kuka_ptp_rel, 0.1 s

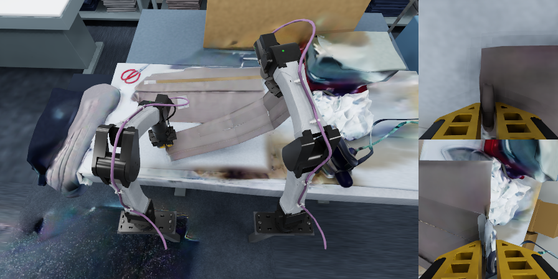R joints 14 111 124 -88 40 -14, 405 -257 279, 34 -58 -74, 25 -70 67, 8. L joints -9 103 67 -55 0 -24, 303 204 38, -2 0 -100, 26 -97 -1, 8. Camera -118 7 880, 47 2 -88, 1 -100 -2

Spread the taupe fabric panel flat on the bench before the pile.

R: PTP_REL {A1 -0.81, A2 -0.45, A3 -2.23, A4 0.63, A5 -3.25, A6 1.94}
R: GRIP(0.0)
L: PTP_REL {A1 2.69, A2 0.70, A3 0.77, A4 -0.14, A5 -0.01, A6 3.85}
L: GRIP(0.0)
